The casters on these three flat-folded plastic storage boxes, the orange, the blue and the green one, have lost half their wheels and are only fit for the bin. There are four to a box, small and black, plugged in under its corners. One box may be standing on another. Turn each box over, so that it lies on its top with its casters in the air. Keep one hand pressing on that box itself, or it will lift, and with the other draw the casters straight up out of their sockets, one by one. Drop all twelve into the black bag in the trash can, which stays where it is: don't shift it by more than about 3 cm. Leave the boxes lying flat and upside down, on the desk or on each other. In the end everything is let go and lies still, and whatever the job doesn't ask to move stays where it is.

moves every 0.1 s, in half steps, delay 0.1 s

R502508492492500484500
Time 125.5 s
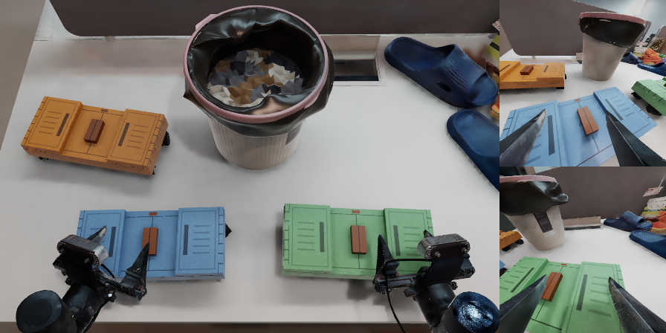C563 R565684307480527594597519515082 L443681305535524590593489466082

R502516482482500469500
R488508467480488448500
R477498458480476434500
R469492453485466426500
R473492453489462426500
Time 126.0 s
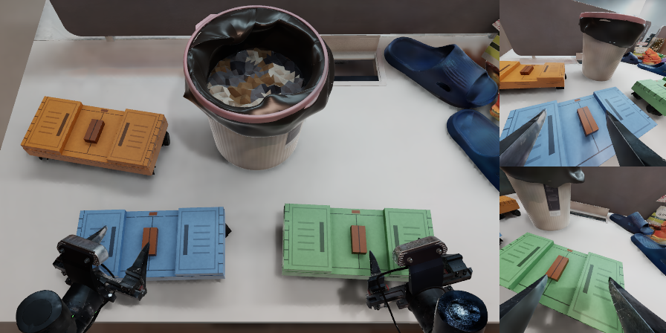C563 R561684301480545587596490527082 L443681305535524590593489466082

R479496461495460424500
R482500469501460422500
R481508482511464418500
R477514491518468418500
R482520495519476435500
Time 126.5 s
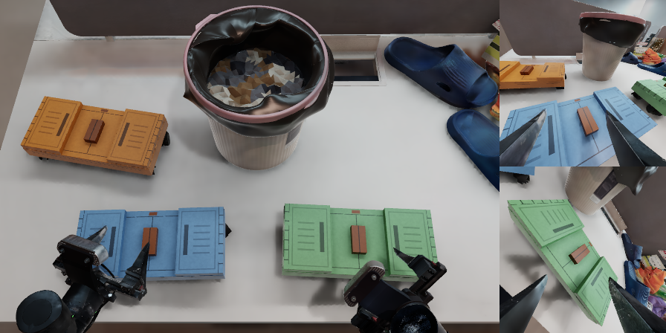C563 R553685292483557580558440556082 L443681305535524590593489466082

R488522496517480450500
R497512499511490473500
R501500502507498488500
R502494503
R502494503
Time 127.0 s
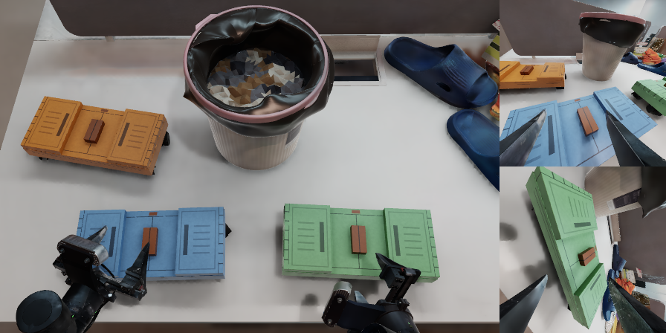C563 R550689291489556582531423556082 L443681305535524590593489466082

R505494504
R505494504
R502494503
hold
hold
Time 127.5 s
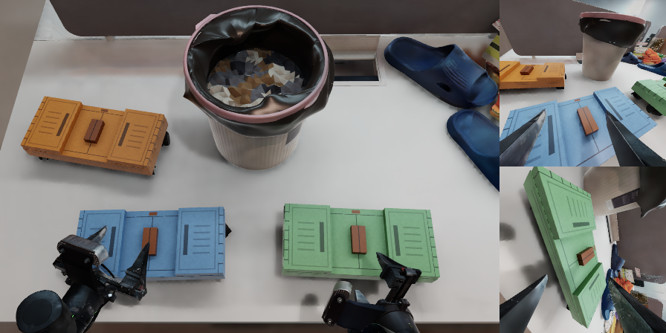C563 R551688291489555583531423555082 L443681305535524590593489466082

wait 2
R505492497506492491500
R509484496514484481500
R504466492518476483500
R498452489518472488500
R484490498508486483500
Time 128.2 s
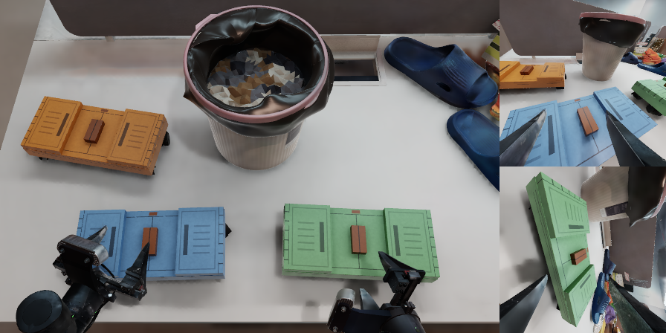C563 R551683291483548586522417551082 L443681305535524590593489466082

R475536509499504474500
R474570515493514476500
R477572520494518484500
R489568534495516489500
R498564544494514492500
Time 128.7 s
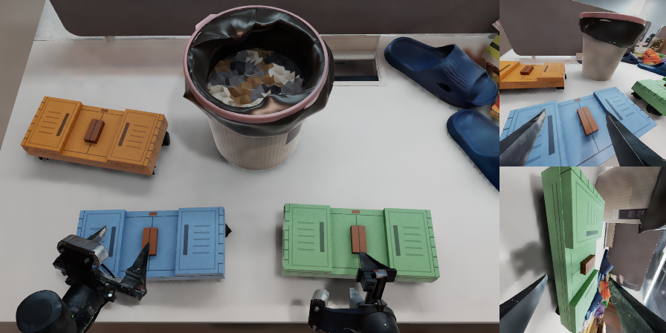C563 R547693294497551586507414551082 L443681305535524590593489466082

R502540547496506493500
R502518542498498494500
R507506532500496493500
R510506522498496489500
R504484517503496493500
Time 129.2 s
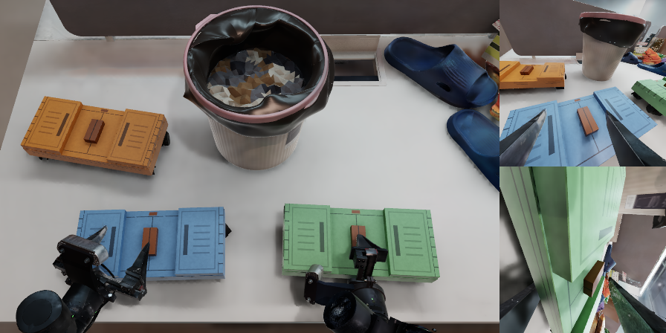C563 R549699304506552585506414552082 L443681305535524590593489466082

R498462516511496498500
R494454516516496502488
R496456515518498502488
R500466514517500501477
R501478512513500498482
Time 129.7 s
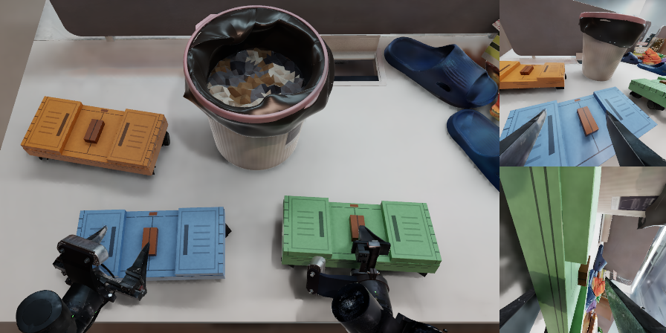C563 R549692307505544590504410544068 L443681305535524590593489466082

R502500503508500497473
R501512497503500498481
R501512494502502499468
R502508496503502501477
R503498498504502502470
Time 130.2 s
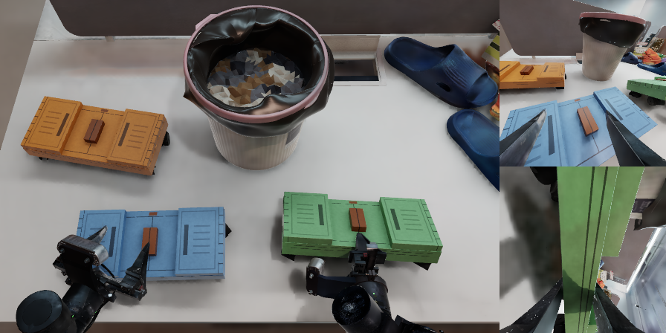C563 R549693307505542591501409541031 L443681305535524590593489466082

R502494499502502503470
R502494499501502502470
R501496502
R501496502
R501496502
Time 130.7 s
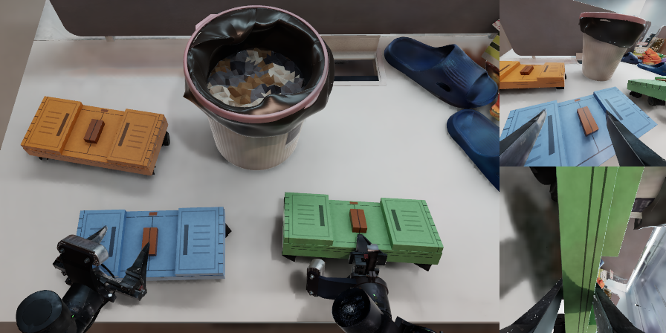C563 R549693307505541591502409541031 L443681305535524590593489466082

R500496500
R500496500
R501496502
R501496502
R501496502
R501496502
R501496502
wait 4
R501484502
R501472502501502502490
R497450502501498519490
R496434501497494535490
R494420502496492563490
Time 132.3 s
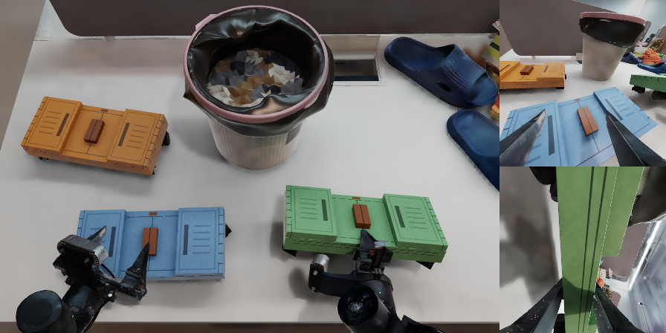C563 R550686307503540592510409540031 L443681305535524590593489466082

R493416500495492583490
R494418502495496594490
R489418502494498600490
R487424506490500600490
R484426508486502603490
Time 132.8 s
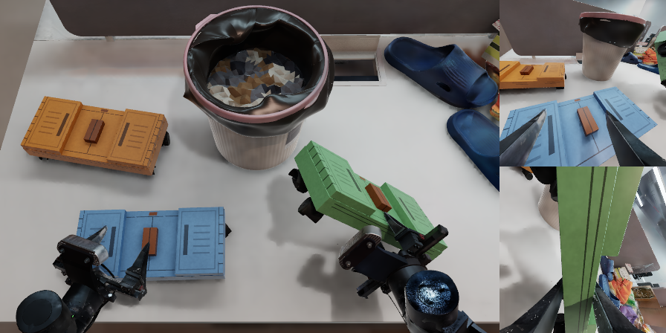C563 R552668309482536592565435538031 L443681305535524590593489466082

R482440512481502601490
R479454512478500601490
R480472513474496599490
R478480514474494599490
R478494514472492598490
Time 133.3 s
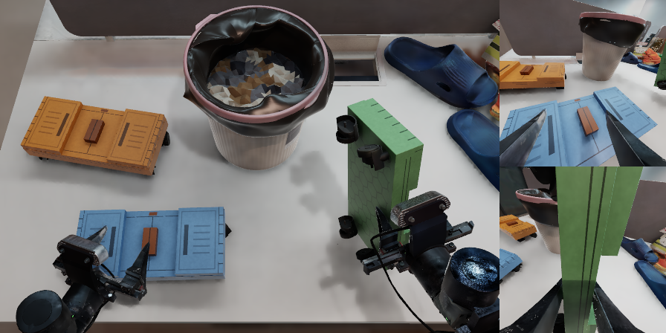C563 R554662313469535588595504532031 L443681305535524590593489466082

R482512512468488596490
R490538507456488589490
R497552502449488586490
R502552499444490583490
R505544497443490581490
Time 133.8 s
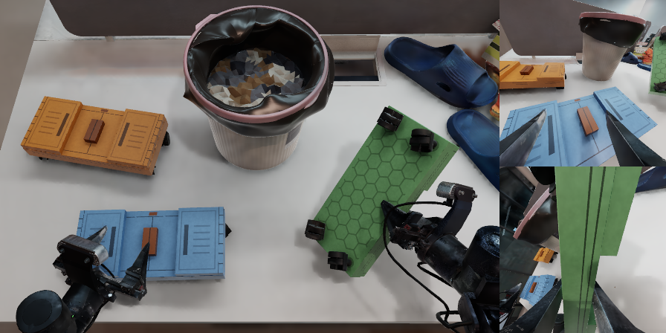C563 R558674317452539579569572507031 L443681305535524590593489466082

R507544500457492572490
R511544505467496565490
R498542497484492544490
R484542487493488529490
R471526481501482519490
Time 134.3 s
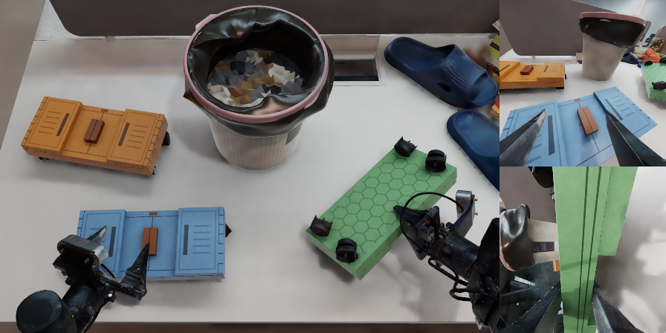C563 R566691319444543571532590471030 L443681305535524590593489466082

R471512481503482515490 L500498500
R475504481502484511520 L516498499497510509500
R478508478498486508520 L531496496493520519500
R478512478495486503535 L555488497491534533500
R480512480492488503521 L570486497488546539500
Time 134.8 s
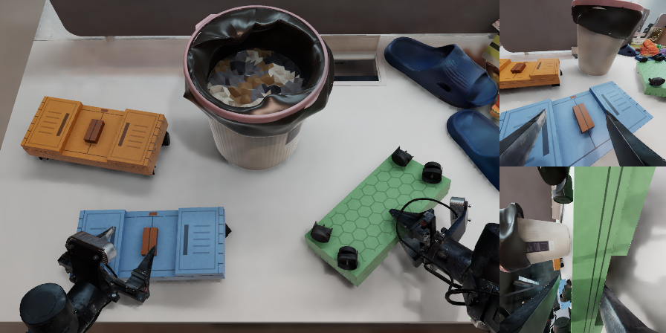C563 R566696318442543569530590469052 L447682305541533585591493459082

R477516479487488502524 L579488500485552543495
R475520476481488501515 L585492501484556544500
R485520467475490495508 L593496499482558545495
R497518456473490492500 L597500498481558544500
R505504456474490486500 L599502497480556542500
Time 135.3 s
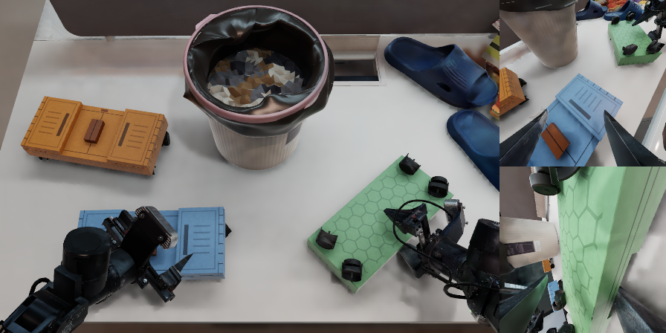C563 R566700316446557562537582457082 L468680305556562555564510424077

R504494459477488484500 L600504496478556543500
R496476457478488493500 L602504495478554543500
R488464453476488504500 L604506494479554540500
R480438470478480500482 L605508492481550539494
R474414493487470494482 L604508491482548538494
